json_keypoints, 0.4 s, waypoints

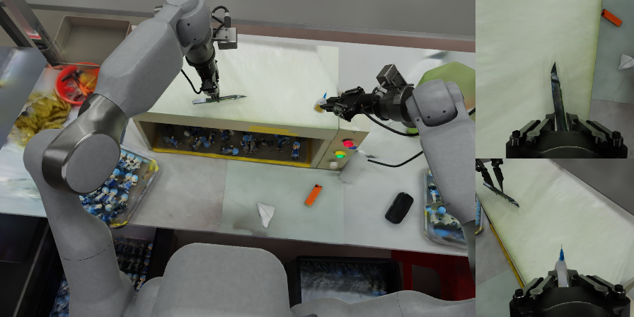R 566 -238 321, 37 60 -71, 85 -52 0, 12. L 571 45 307, 1 -17 -99, -99 -11 0, 16. Camera 51 -46 1124, 39 2 -92, 9 -100 1
{"right": {"points": [522.2, -310.7, 406.1, 552.4, -229.8, 321.3, 580.1, -246.8, 321.2]}, "left": {"points": [569.7, 65.9, 425.1, 553.4, 43.3, 306.9, 589.3, 47.2, 306.8]}}

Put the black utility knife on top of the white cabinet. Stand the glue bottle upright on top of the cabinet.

{"right": {"points": [526.7, -311.5, 402.8, 557.9, -231.2, 317.9, 584.1, -247.3, 317.9]}, "left": {"points": [574.3, 63.4, 420.6, 566.0, 41.9, 302.4, 585.9, 44.0, 302.3]}}
